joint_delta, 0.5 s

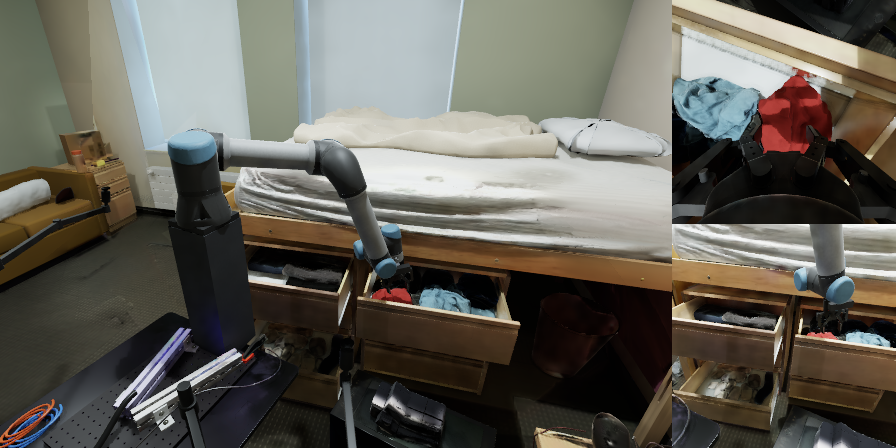R joints -226 8 60 -168 -92 101, 587 -420 -472, 10 -15 -98, -54 82 -18, 70. Camera -632 -750 413, 80 42 -42, 46 -89 0

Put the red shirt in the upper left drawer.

R497599368539510466501
